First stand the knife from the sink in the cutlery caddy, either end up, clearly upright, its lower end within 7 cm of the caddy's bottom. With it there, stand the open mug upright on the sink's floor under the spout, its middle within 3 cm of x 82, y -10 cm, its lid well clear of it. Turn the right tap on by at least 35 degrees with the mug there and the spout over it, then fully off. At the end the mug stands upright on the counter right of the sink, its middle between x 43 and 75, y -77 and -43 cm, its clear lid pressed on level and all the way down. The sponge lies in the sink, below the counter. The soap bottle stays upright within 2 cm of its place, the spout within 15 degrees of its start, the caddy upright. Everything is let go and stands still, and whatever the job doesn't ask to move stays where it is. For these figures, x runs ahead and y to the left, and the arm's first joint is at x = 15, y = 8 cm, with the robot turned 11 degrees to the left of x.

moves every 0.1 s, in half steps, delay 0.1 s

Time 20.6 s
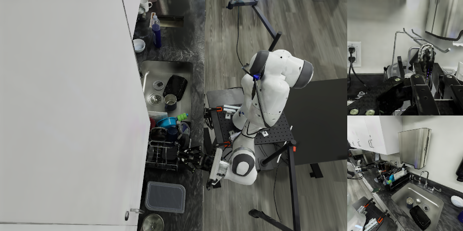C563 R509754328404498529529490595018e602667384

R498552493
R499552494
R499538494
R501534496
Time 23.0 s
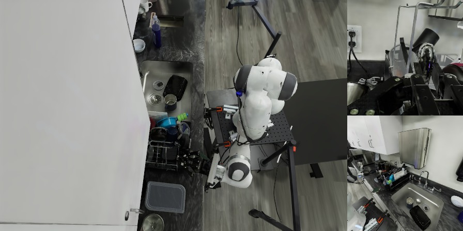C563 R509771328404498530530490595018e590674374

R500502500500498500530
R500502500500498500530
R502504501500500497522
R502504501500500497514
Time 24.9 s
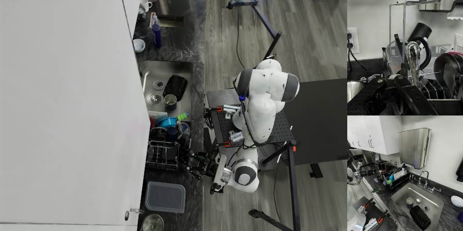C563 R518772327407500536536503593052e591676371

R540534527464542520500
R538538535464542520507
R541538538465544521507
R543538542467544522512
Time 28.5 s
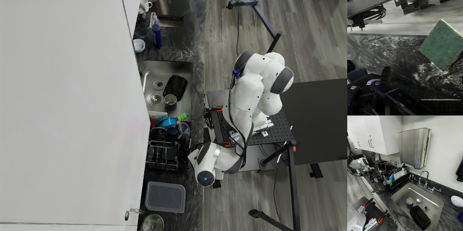C563 R544806341508587549486550414088e589671385

R521522525469540516500
R521524525469540516500
R521526525468538515500
R523528526468538515500
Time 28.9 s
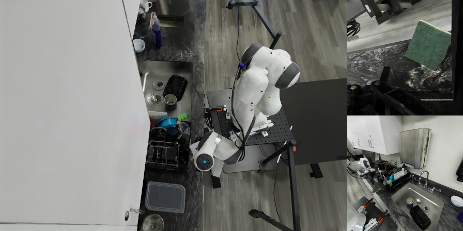C563 R544810340508595530465531412088e595668389

R522530527468538515500
R522536527470538515500
R521542525470538515500
R523546523480530509500
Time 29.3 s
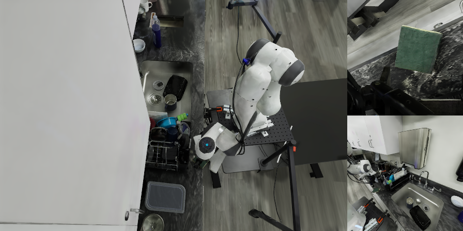C563 R544815340504599510446510416088e599666392

R523546523489520504500
R521544519496512499500
R518542512498506499500
R515540510
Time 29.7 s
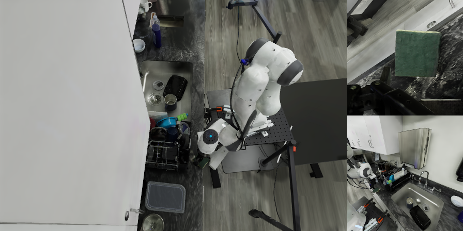C563 R544820342499600501437500422088e598666392

R517538511502502497500
R518538509
R518536509
R518536509502500497500
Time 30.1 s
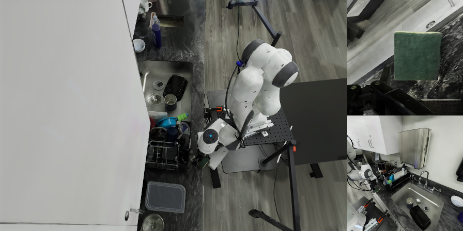C563 R544824342498600499435498424088e594667392

R518530506
R519524508
R519518508504498495500
R519516508504498495500
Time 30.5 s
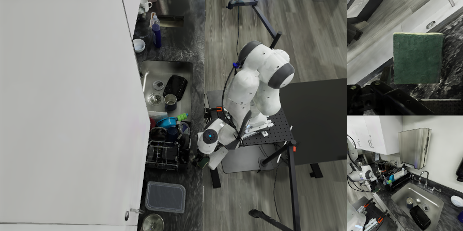C563 R544826342498600498435497424088e591668391

R518514509504498495500
R518514509505498497500
R517512508505498497500
R512508507
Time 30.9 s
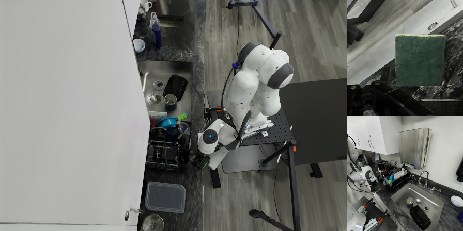C563 R545827343499600499435498424088e590669391

R506504505
R502500504
R499498504
hold
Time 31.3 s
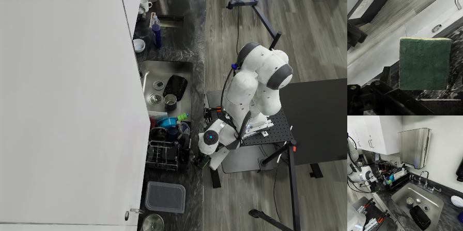C563 R546828343500600499435499424088e590669390

hold
hold
hold
hold
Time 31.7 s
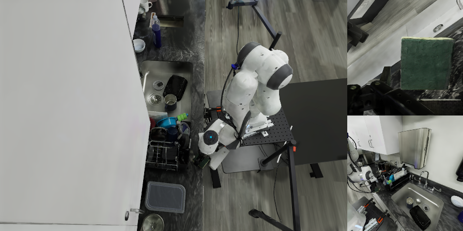C563 R547828343500600500435500424088e590669390

R497496498
R497496498
R495510496
R492522497
R495534496
R497542495
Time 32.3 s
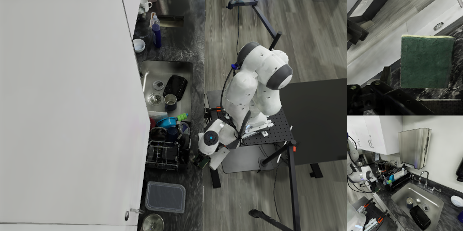C563 R546828344499600501435501424088e589669390

R499544489
R498542486494502498500
R498538483494502498500
R497536485494502498500
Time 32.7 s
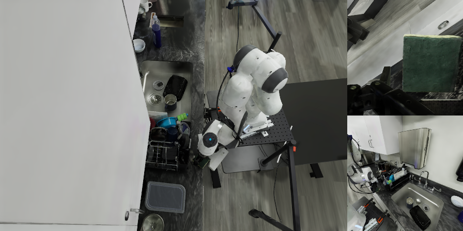C563 R546832345500600503435502424088e586671388

R497532485493500499500
R498530486493500499500
R500528487493500499500
R500522487493500499500
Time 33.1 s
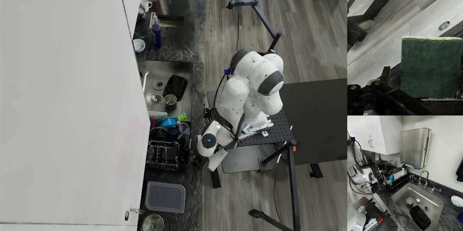C563 R546835345500600503435503424088e583673386

R500518487494500501500
R500516487494500501500
R500514487494500501500
R500514487493500499500
